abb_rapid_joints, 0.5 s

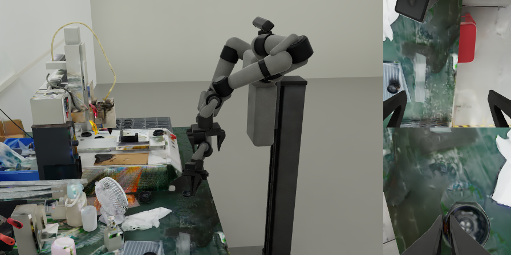R joints -22 -7 -76 -69 29 37 4, 319 261 80, 18 60 -78, 94 -35 -5, 8. L joints -65 101 -75 -129 -1 19 -64, 280 357 313, -4 2 -100, -100 -4 4, 89. Camera 472 1804 931, -9 -94 -34, -100 9 0
T_ROB_R: MoveAbsJ [-22.1,-7.1,-76.0,-69.3,29.1,36.8,4.3], vmax, fine, tool0;
T_ROB_R: g_MoveTo 8.0;
T_ROB_L: MoveAbsJ [-64.5,101.3,-75.1,-128.7,-1.3,18.5,-63.8], vmax, fine, tool0;
T_ROB_L: g_MoveTo 89.3;

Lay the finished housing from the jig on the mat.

T_ROB_R: MoveAbsJ [-16.3,-14.1,-76.2,-56.9,18.1,33.7,0.3], vmax, fine, tool0;
T_ROB_R: g_MoveTo 0.0;
T_ROB_L: g_MoveTo 89.1;
